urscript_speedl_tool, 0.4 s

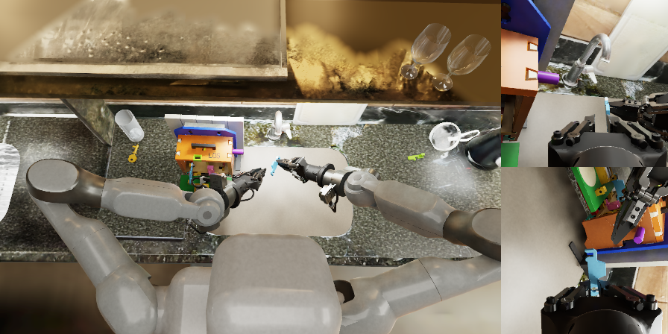R 111 1074 395, -70 56 45, -39 -82 42, 14. L 52 1039 357, 53 60 60, 84 -49 -25, 19. Camera 1217, 1 94 33, 100 -1 0

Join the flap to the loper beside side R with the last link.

speedl(in_tool([0.000, 0.000, 0.000, 0.00, 0.00, 0.00]), a=5) # right
rq_move(255) # right
speedl(in_tool([0.000, 0.020, 0.022, -0.01, 0.02, -0.03]), a=5) # left
rq_move(200) # left
